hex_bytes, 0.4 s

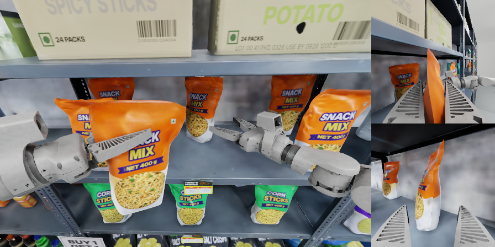R 147 304 519, -53 10 84, 84 0 54, 118. L -108 180 294, 84 -7 54, 54 0 -84, 53. Base. Camera 420, -1 50 87, 100 2 0

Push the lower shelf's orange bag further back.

59A79F95B76E6B28350008008008008008008009BA800800800
